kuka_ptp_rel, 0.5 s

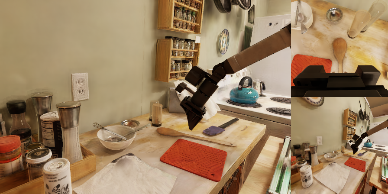R joints 18 102 69 -27 -2 -2, 375 124 54, 46 18 -87, 35 -94 -1, 35. Camera 59 759 336, 66 -71 -23, -73 -68 3

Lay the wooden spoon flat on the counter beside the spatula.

PTP_REL {A1 0.09, A2 2.06, A3 -1.22, A4 3.46, A5 0.08, A6 -0.21}
GRIP(35.3)
